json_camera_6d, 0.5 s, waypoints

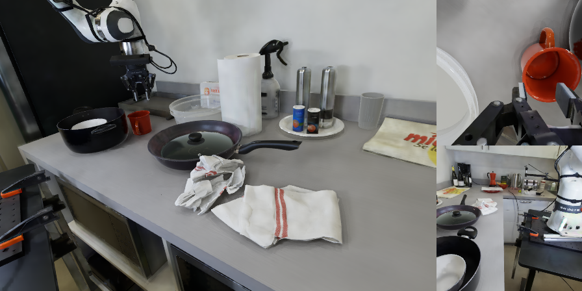R -304 -192 1025, 5 89 46, -100 6 0, 39. Camera 398, -9 -89 -44
{"arm": {"position": [-0.304, -0.192, 1.025], "rotation": [0.023, 0.457, -0.889, -0.998, 0.058, 0.004], "gripper": 0.039}}

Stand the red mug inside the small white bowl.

{"arm": {"position": [-0.294, -0.186, 1.035], "rotation": [-0.002, 0.440, -0.898, -0.995, 0.086, 0.044], "gripper": 0.039}}
